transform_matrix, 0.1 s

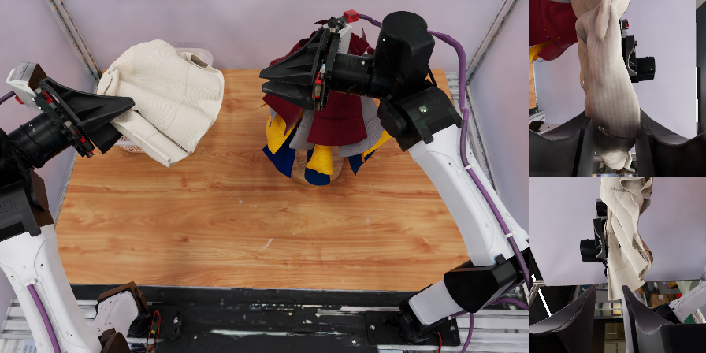R 269 8 507, 23 97 -1, -2 -1 -100, 25. L 208 215 508, 71 -71 1, -6 -5 100, 31. Camera -161 -6 962, 50 3 -87, 3 -100 -2
right matrix: 0.972 -0.016 0.232 0.269 -0.233 -0.007 0.973 0.008 -0.014 -1.000 -0.011 0.507; gripper: 0.025
left matrix: 0.706 -0.060 0.706 0.208 0.704 -0.049 -0.709 0.215 0.077 0.997 0.007 0.508; gripper: 0.031

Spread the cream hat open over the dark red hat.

right matrix: 0.972 -0.016 0.233 0.269 -0.233 -0.007 0.972 0.008 -0.014 -1.000 -0.011 0.507; gripper: 0.026
left matrix: 0.720 0.005 0.694 0.211 0.694 0.003 -0.720 0.217 -0.006 1.000 -0.002 0.501; gripper: 0.000
